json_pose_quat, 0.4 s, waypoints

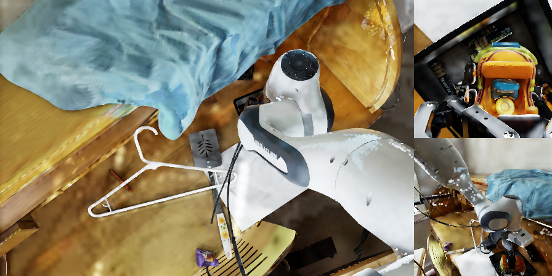R 597 -82 54, 0 -3 -100, 49 87 -2, 81. Camera 401 183 968, 21 -8 -97, -36 -93 0
{"arm": {"position": [0.597, -0.082, 0.054], "rotation": [0.005, 0.251, 0.968, -0.012], "gripper": 0.081}}

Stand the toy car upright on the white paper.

{"arm": {"position": [0.597, -0.081, 0.050], "rotation": [0.005, 0.250, 0.968, -0.001]}}
